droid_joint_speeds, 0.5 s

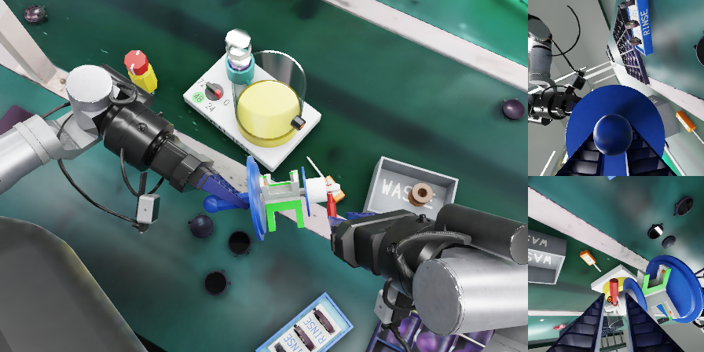R joints -49 -38 31 -101 -73 82 81, 381 -17 175, 1 49 -87, -87 43 23, 28. L joints 3 25 3 -90 112 77 -59, 293 101 142, 23 -96 -14, 30 21 -93, 22. Camera 188 -68 869, 21 24 -95, 75 -66 0

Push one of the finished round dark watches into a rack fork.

[-0.05, 0.09, 0.41, -0.30, 0.29, 0.10, -0.25, 0.59, -0.35, 0.46, -0.08, -0.29, -0.46, 0.12, 0.15, 1.00]
